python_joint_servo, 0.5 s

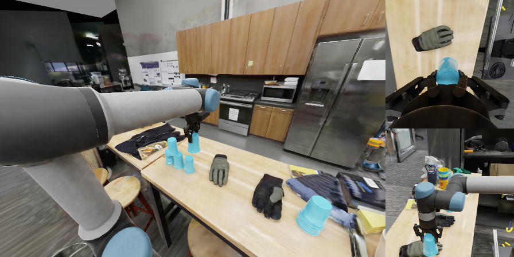R joints -187 -93 100 -97 -90 83, 478 77 253, 0 0 -100, -100 0 0, 52. Camera -33 -244 607, 76 48 -44, 51 -86 -5
arm.servo_j([-3.261, -1.626, 1.750, -1.695, -1.573, 1.449])
arm.gripper.move(0.052)

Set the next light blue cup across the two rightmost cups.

arm.servo_j([-3.085, -1.536, 1.846, -1.883, -1.573, 1.625])
arm.gripper.move(0.012)
